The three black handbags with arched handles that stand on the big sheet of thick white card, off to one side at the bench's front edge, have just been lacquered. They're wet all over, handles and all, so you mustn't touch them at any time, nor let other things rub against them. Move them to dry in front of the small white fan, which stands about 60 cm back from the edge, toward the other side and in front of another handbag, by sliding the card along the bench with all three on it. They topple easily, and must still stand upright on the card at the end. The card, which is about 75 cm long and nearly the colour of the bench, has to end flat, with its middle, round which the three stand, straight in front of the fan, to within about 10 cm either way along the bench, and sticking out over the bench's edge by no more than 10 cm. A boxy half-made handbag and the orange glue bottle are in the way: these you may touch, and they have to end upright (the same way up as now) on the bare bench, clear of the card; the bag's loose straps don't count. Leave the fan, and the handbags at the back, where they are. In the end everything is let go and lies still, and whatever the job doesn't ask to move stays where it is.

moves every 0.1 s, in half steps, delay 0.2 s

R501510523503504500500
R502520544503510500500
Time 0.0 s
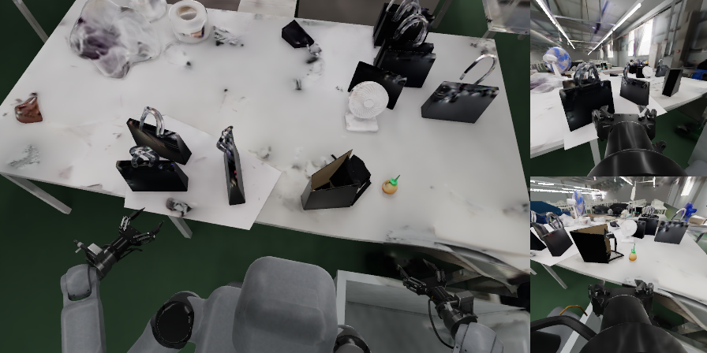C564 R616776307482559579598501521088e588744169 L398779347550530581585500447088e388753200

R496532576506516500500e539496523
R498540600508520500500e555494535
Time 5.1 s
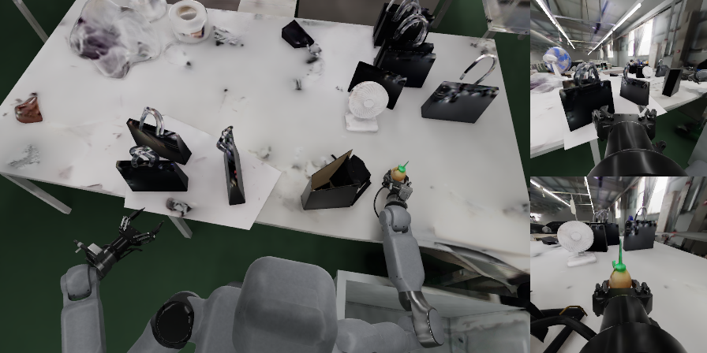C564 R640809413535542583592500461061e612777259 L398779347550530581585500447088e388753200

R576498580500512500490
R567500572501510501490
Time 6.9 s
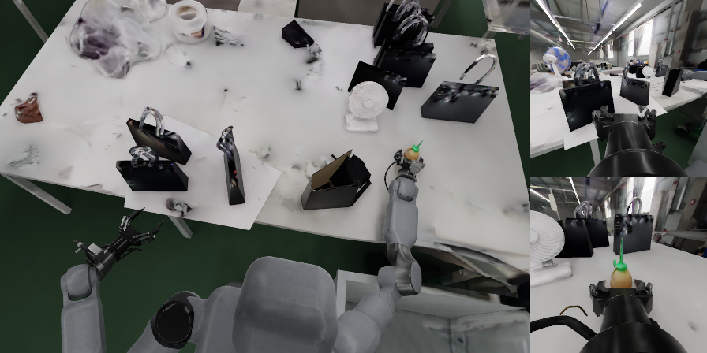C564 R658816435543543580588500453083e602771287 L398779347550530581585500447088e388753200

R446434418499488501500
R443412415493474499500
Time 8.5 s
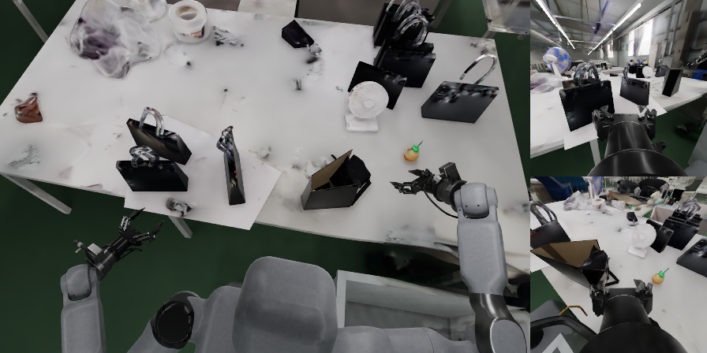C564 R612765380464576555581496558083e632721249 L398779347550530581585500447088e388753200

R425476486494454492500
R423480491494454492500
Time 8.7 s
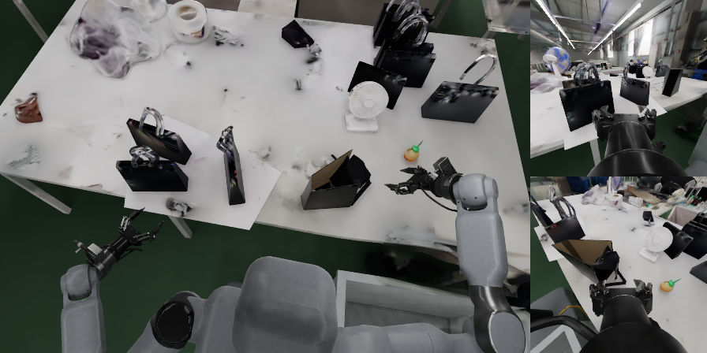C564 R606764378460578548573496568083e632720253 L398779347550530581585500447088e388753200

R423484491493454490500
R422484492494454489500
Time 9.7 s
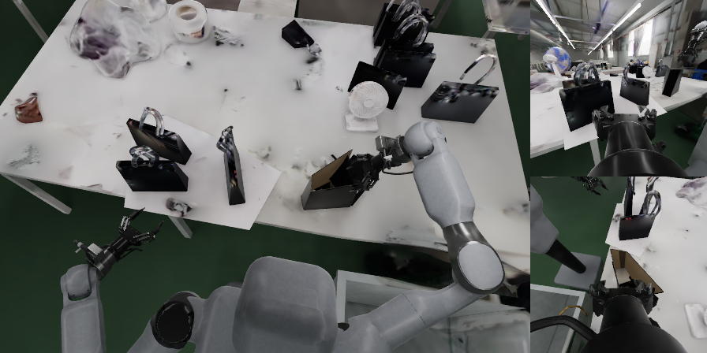C564 R564759371454589497492499600083e614691285 L398779347550530581585500447088e388753200

R476514494500482497500
R490506496501492499500
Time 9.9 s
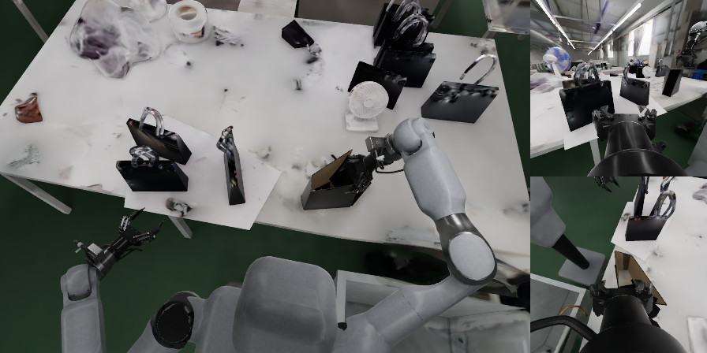C564 R561761370456589492482500598083e611689288 L398779347550530581585500447088e388753200

R496504499
hold
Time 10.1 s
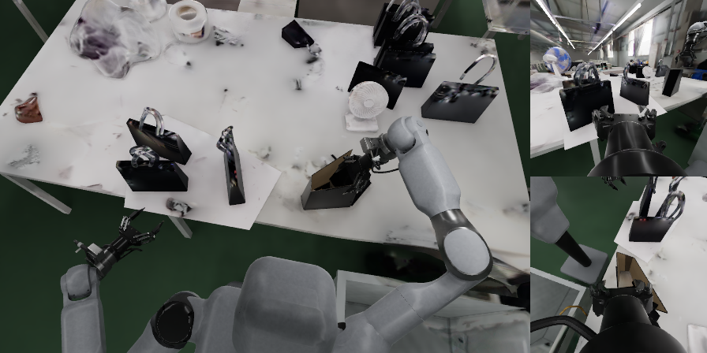C564 R560762369457590491479500598083e610688289 L398779347550530581585500447088e388753200

hold
hold
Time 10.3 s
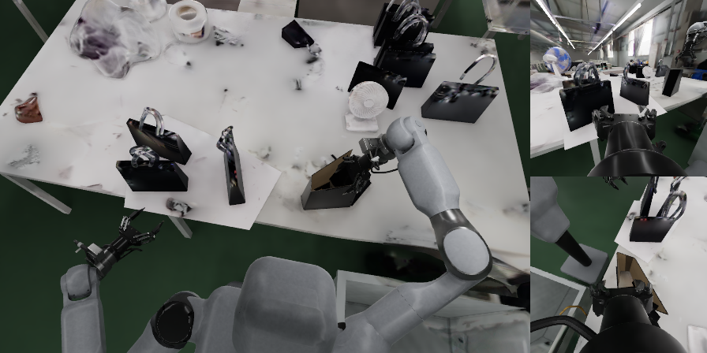C564 R560762369457590491479500598083e610688289 L398779347550530581585500447088e388753200

R494522497499500507460
R491544495496500513460
R493558490495502514469
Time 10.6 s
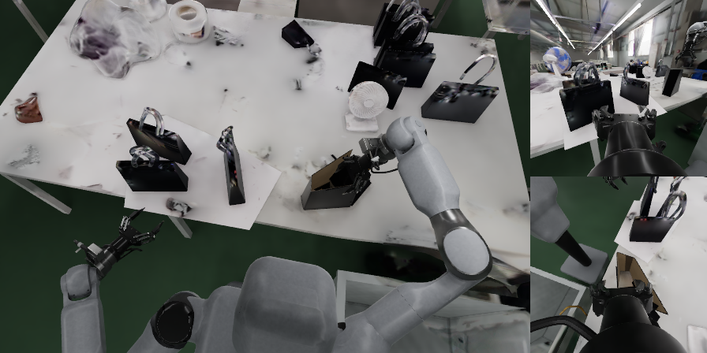C564 R559763370456589491479499598073e610689289 L398779347550530581585500447088e388753200

R490554493496502516488
R490540493498500514500e503514503
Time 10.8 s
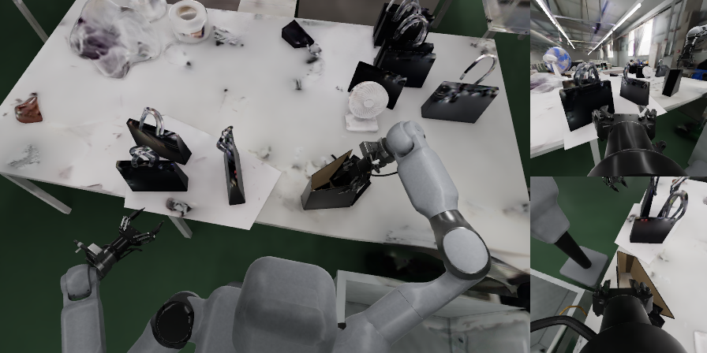C564 R559768369452587490479500598050e611692289 L398779347550530581585500447088e388753200

R493532496499500510500e499502504
R501516499
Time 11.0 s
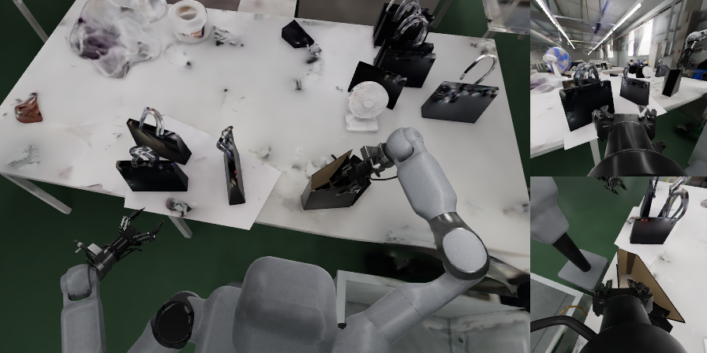C564 R557774368446583489479500598043e612694290 L398779347550530581585500447088e388753200

R499504499
hold
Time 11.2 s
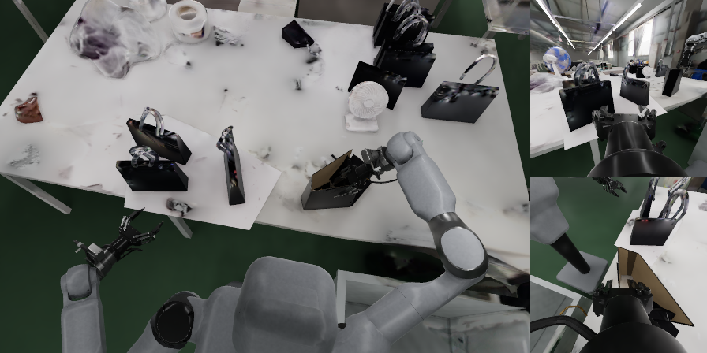C564 R557776368445583489479500598043e612695290 L398779347550530581585500447088e388753200

hold
R499500499500500500460
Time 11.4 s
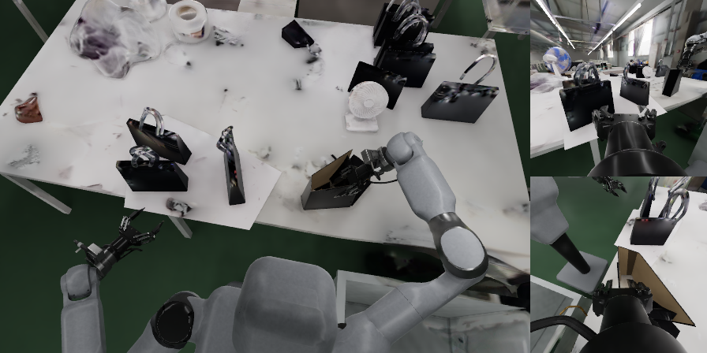C564 R557776368445583489479500598043e612695290 L398779347550530581585500447088e388753200

R499500499500500500460
R500500500500500500469
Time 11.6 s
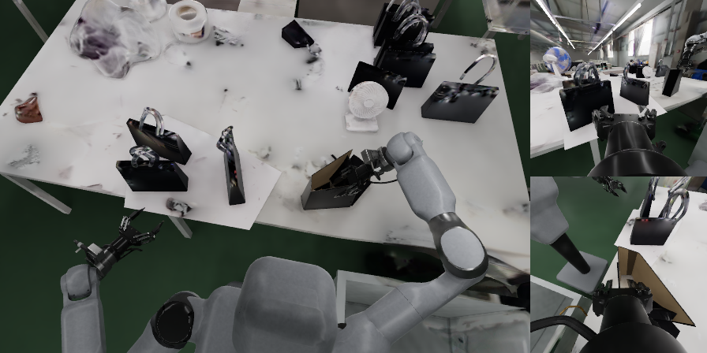C564 R557776368445583489479500598037e612695290 L398779347550530581585500447088e388753200

R500500500500500500489
R500500500500500500494
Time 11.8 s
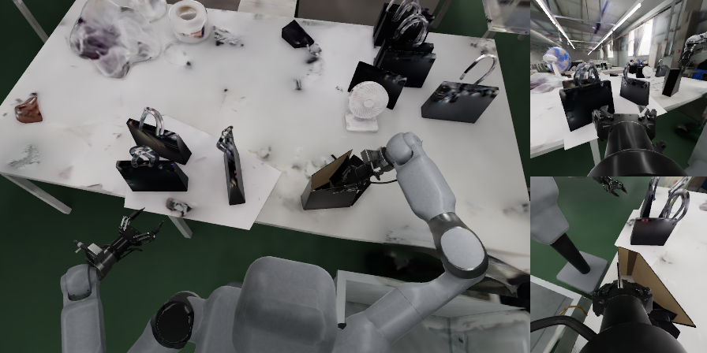C564 R557776368445583489479500598007e612695290 L398779347550530581585500447088e388753200

R500500500500500500494
R500500500500500500494
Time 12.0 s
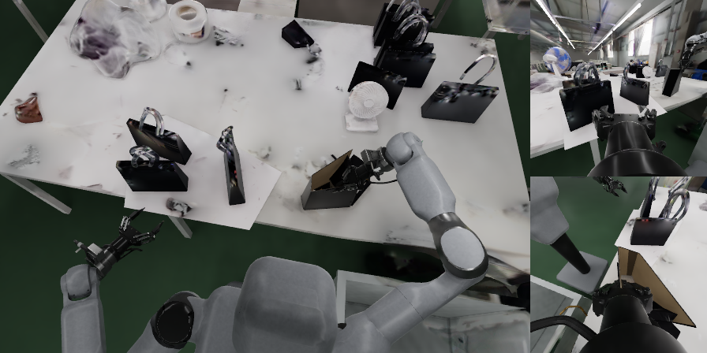C564 R557776368445583489479500598006e612695290 L398779347550530581585500447088e388753200

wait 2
R501484501
R503470500
R520450502500508500494
R537440505501516501494
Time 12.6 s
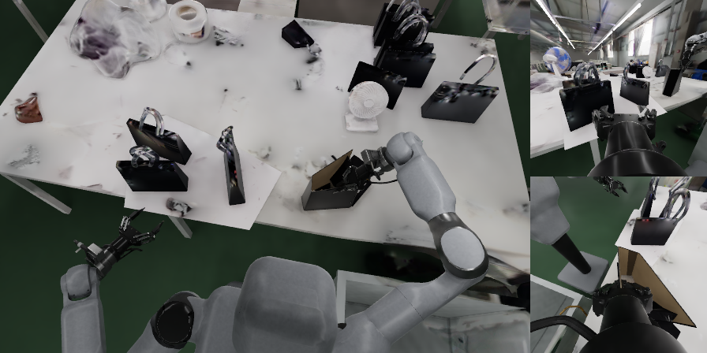C564 R557775367445583488479501598006e612694290 L398779347550530581585500447088e388753200

R569456505503528500494
R589478502503534500494e531492438
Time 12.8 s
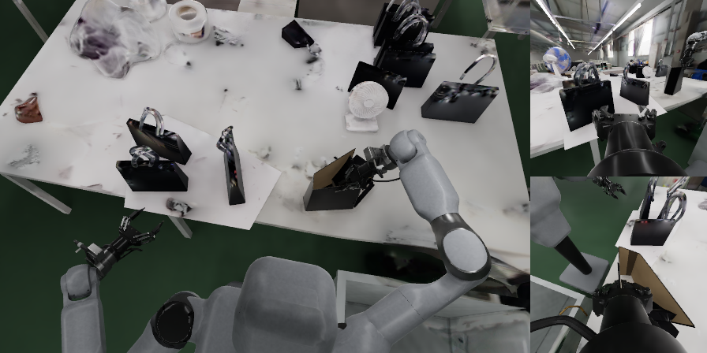C564 R561768367445583490484501599006e614692286 L398779347550530581585500447088e388753200

R598492496501536501494
R593494498501536501494
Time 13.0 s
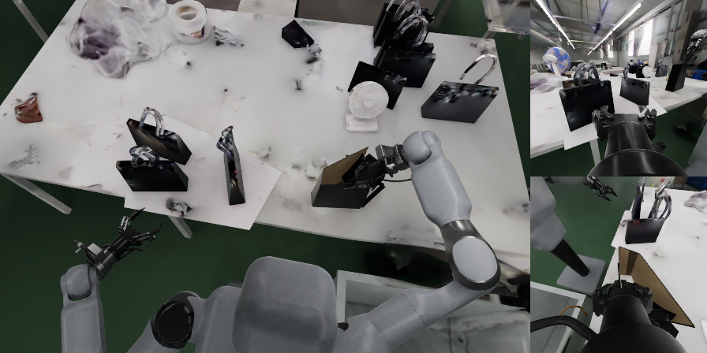C564 R570766367444583498497501600006e617692280 L398779347550530581585500447088e388753200

R593494498501536501494
R593494498501536501494
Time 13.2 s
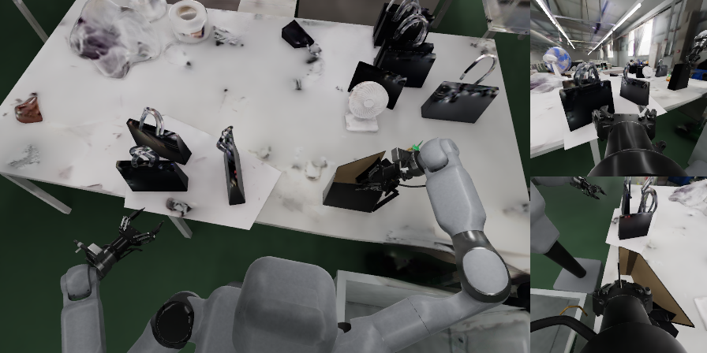C564 R580766367444583505510501599006e620692274 L398779347550530581585500447088e388753200

R595494499503536500494
R596492500503536500494
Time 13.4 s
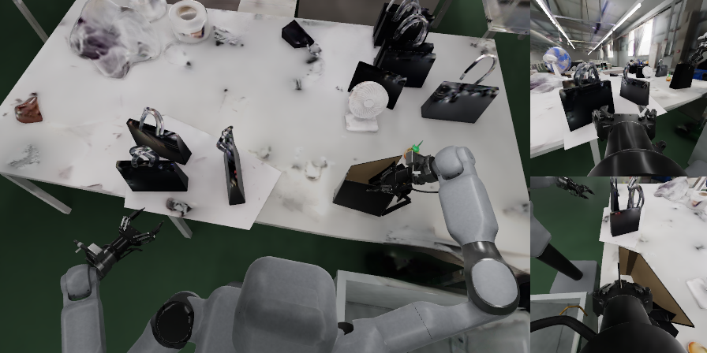C564 R587767366445583510520501598006e622694270 L398779347550530581585500447088e388753200

R596490500503536500494
R599492500501536499495
